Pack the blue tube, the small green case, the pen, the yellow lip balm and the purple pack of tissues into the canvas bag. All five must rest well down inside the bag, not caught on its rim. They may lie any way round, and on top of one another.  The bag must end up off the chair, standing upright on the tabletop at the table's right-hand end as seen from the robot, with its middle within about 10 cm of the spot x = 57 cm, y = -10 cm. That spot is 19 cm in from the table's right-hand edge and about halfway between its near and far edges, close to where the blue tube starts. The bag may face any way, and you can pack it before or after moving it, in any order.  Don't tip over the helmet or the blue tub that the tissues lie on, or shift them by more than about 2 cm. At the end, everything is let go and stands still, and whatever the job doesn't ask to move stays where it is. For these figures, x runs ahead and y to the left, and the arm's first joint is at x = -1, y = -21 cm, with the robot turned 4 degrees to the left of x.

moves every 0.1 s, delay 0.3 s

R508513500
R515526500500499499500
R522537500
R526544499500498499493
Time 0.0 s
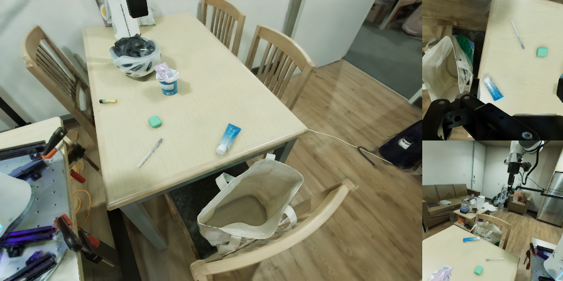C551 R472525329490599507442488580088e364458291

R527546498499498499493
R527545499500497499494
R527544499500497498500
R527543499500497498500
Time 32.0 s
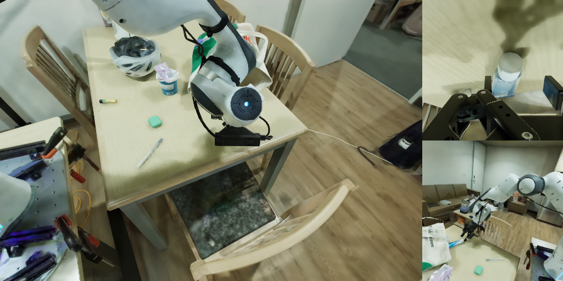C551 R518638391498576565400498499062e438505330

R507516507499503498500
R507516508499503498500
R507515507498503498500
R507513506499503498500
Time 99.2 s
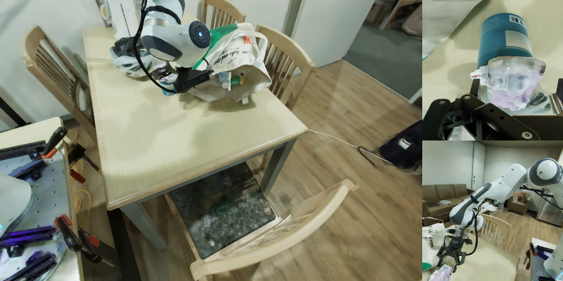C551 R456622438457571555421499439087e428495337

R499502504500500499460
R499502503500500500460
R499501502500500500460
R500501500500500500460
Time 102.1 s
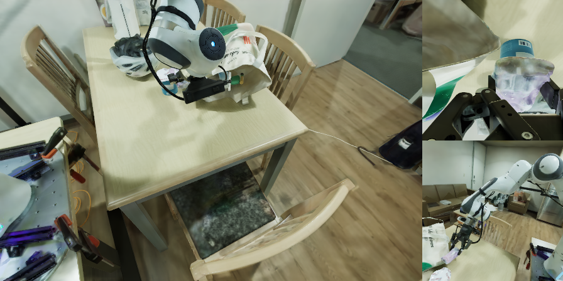C551 R475616419468570564411501454055e429488325

R521484463504508502490
R524487467504509503490
R528489471504510503490
R530492476504510502490
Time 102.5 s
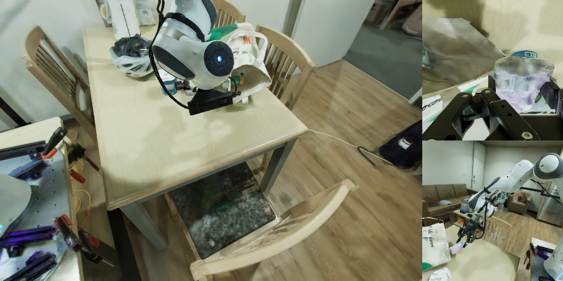C551 R485615406475569568406502465055e430486319

R535496486505510502490
R540500495505510502490
R543505501506510502490
R546510506505510502490
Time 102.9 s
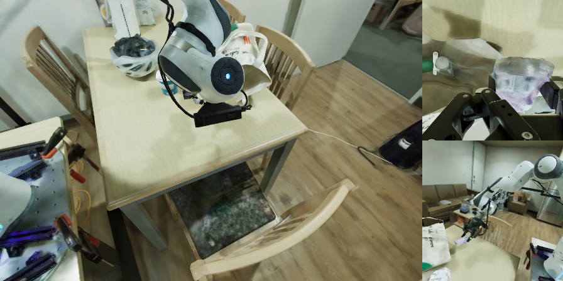C551 R495615396482568571403501475055e432487315

R548514509505510502490
R550515511505511503490
R549515519505511502490
R549515525506512502490
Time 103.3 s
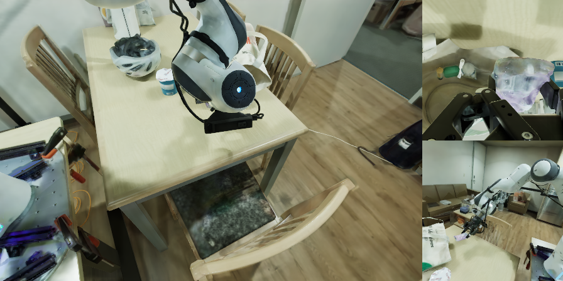C551 R506618394489566574401502483055e436492314

R546515529506511502490
R535511540508508500490
R525508550510504499490
R518504555511501498490
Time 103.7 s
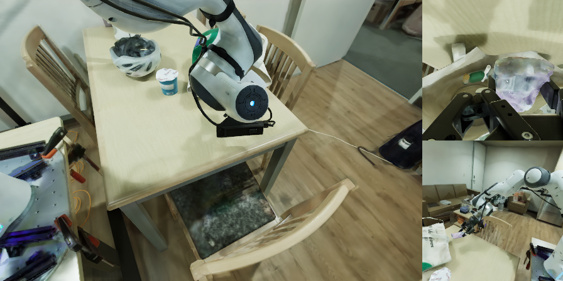C551 R518622397495563577400502491055e441500315

R513502556511500497490
R511501556511500496490
R509500555511499496490
R508500554512500496490
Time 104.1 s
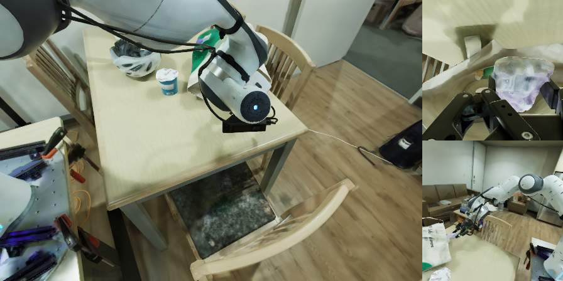C551 R523625408497557582400503494055e445510318

R507501554514500497490
R507501546513501497490
R506501545513501498490
R505500544513501499490
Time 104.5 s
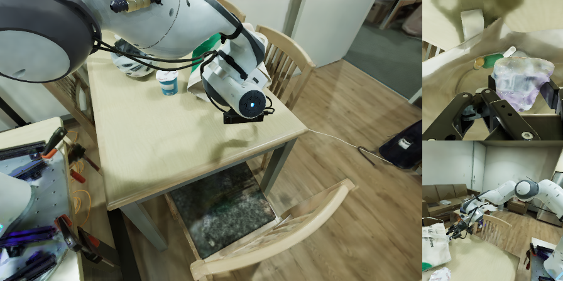C551 R524626424497549587401507492055e446519322

R505498542513501499490
R505496532511501499490
R505495527510501499490
R505494524510500500490
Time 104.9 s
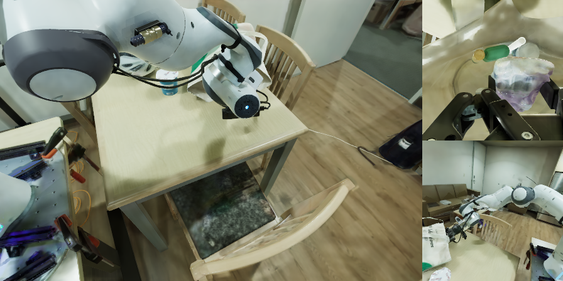C551 R523628437498539592401509493055e447530326

R504493522509500500490
R503493521508500500490
R503493519508500500490
R502493518507500500490
